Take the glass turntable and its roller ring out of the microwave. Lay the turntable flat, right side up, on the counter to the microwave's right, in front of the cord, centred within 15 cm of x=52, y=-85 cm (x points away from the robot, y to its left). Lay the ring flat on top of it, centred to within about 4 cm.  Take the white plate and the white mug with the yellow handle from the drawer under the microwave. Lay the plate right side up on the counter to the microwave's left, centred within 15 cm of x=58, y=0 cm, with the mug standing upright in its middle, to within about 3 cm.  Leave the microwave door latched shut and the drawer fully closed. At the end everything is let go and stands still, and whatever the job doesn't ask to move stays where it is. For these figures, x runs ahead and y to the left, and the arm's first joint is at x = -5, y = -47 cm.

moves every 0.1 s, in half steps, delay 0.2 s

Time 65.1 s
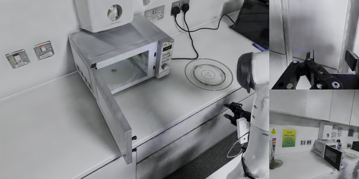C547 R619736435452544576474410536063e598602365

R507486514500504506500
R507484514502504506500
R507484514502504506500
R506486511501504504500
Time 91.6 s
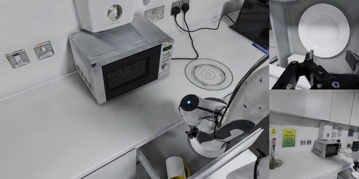C547 R581732394538590522422544455065e592583318

R492554496
R490548502
R489540510501502497500
R488536515
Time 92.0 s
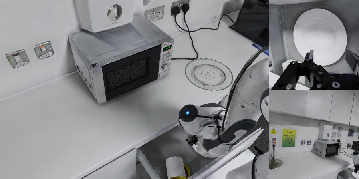C547 R582740390539589523423546455065e590584326

R488534515503502497500
R488532515
R488530515
R489528517
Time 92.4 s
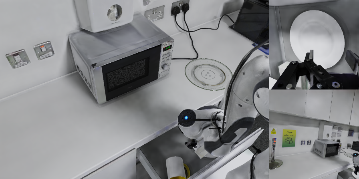C547 R582744389540589524424547455065e589585331

R489526517503504497500
R490524519503504497500
R490518519
R490512520
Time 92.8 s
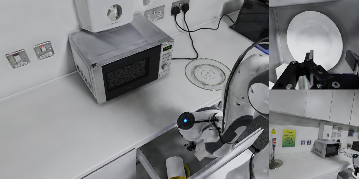C547 R581747389540589523424547455065e588586335

R490508520
R491504522
R493504522504502494500
R493504522504502494500
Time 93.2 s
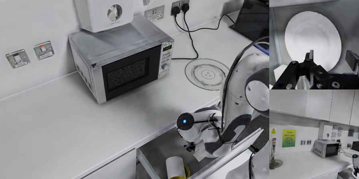C547 R581748389540589523423546455065e588587338

R495504517
R498504511
R500504506
hold
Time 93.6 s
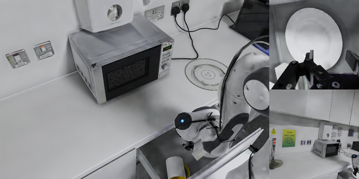C547 R580748391542588524424548457065e587588339

hold
hold
R499496498
R499496498
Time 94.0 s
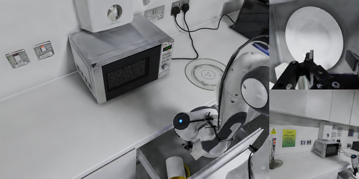C547 R580749391543587524424549457065e587588340

R501496497
R502496499
R502496499
R502496499
R502496499
R502496499
R502496499
R502496499
R503498497
R503498497
R502500495
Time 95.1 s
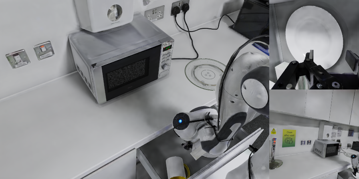C547 R580749392543587525424549457065e587588340

R502500495
R503500497
hold
hold
hold
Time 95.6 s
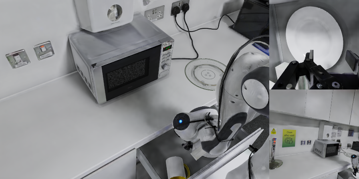C547 R580749391543587525424549457065e587588340

hold
R502516499
R503530501
R503546501
R501558502
R498552505
R495554510501498496500
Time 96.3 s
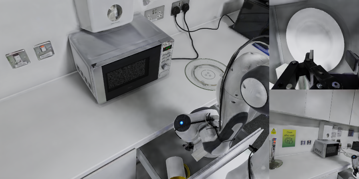C547 R582751390543587525424550458065e586589342

R495552515504498492500
R495546515504498492500
R495542517507498489500
R501538519507498485500
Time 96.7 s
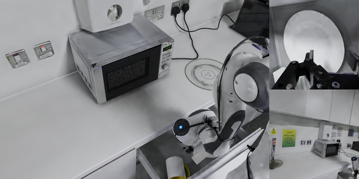C547 R583755390546585526426553458065e584592348

R501534519509498484500
R498536518509498484500
R499538515508498487500
R500542513506498487500
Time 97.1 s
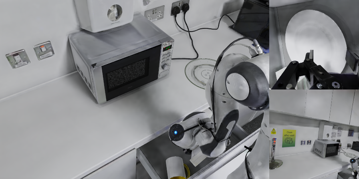C547 R585757392553580530431561461065e581595352

R498540511504500492500
R493534511
R489528510
R489524510
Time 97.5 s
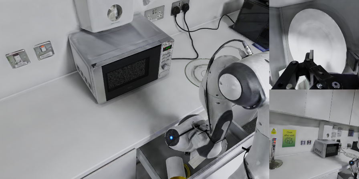C547 R586759392558575532434566463065e578597355

R488520509501496502482
R491518505500498500482
R494514502500498500485
R496510499500500500494
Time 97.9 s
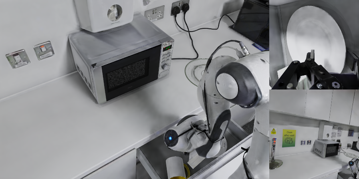C547 R585761393557575533435566463052e578599357

R497508499
R499508496
R499508496
R499508496
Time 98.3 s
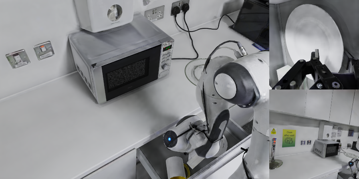C547 R585761394557575533435566463046e577600358

R499508496
R499508496
R499508496
R499508496498500501482
R499508496498500501482
R499508498498500501485
R498502501498500501494
R497496499
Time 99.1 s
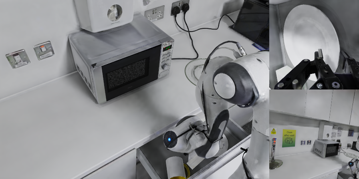C547 R585762393557575533435566463028e577600358

R497496499
R499496498
R499496498
R499496498
R499496498
R499496498
R499496498499500503472
R499496498499500503472
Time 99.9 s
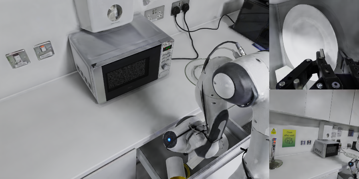C547 R585762394557575533435566463028e577600359

R499496498499500503475
R502494499498500501485
R502494499498500501486
R502494499498500501486
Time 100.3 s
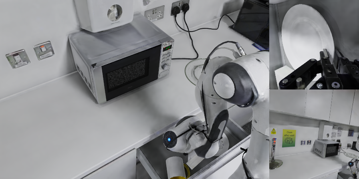C547 R584762393557575533435566462015e577600359

R501496497498500501486
R501496496
R501498496
R501498496
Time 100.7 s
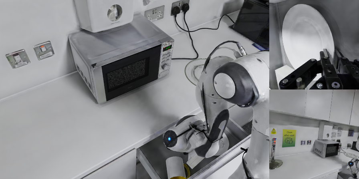C547 R584762394557575533435566462015e577600358

R500500494
R500500494
R501502496
R501502496
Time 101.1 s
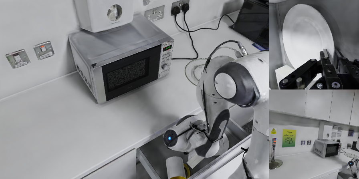C547 R585761394557576532435565462015e577600358

R501502496
R501502496
R501502496
R499502496
R499502496
R499502496
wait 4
R499480498503500497490
R500460500505500492490
R490430497504498488490
R480406499503492486490
R457380494498486488488
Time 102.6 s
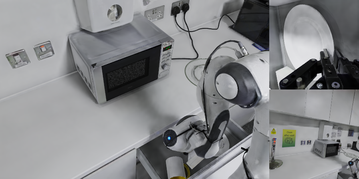C547 R584759392558575530435566462013e578597354

R441360490494480489490
R432348482492476490491
R430344477494474489493
R434346464497472486495
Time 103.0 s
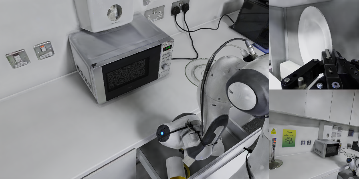C547 R574746387558576528438564455006e579590340

R437350455500472483500
R450352444504470477500
R455354435508470476500
R472354427517468470496
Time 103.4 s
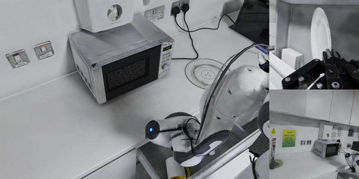C547 R561728379557576531446563444005e584584318

R482354421524468468496
R480364428533466469496
R475372437538464471496
R456388456539466477496
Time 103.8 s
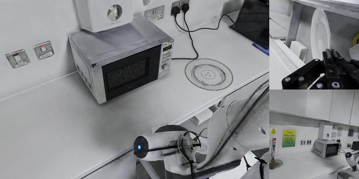C547 R555713365560566544464572441005e591584300

R441402472539470484496
R433416484535476490496
R417418500531478493496
R405416515528478496496
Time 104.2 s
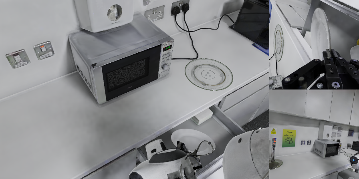C547 R549703356555554563481582446005e597585292

R397416520527478499496
R420430519523484498496
R418432521522484501496
R414430527520484501496
